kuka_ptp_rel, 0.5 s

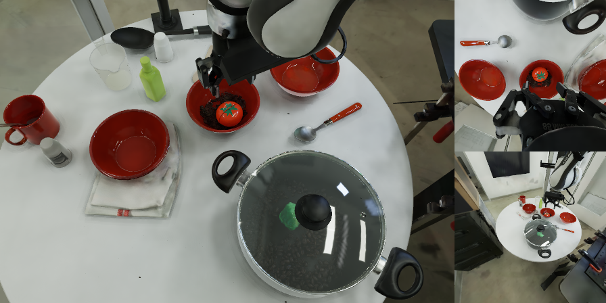R joints -12 42 0 -110 -1 153 50, 608 -122 126, 2 1 -100, 86 50 2, 72. Camera 580 302 667, 5 -46 -89, -100 -7 -2

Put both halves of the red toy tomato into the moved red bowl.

PTP_REL {A1 0.11, A2 0.77, A3 -0.06, A4 0.38, A5 0.06, A6 0.39, A7 0.08}
GRIP(71.8)
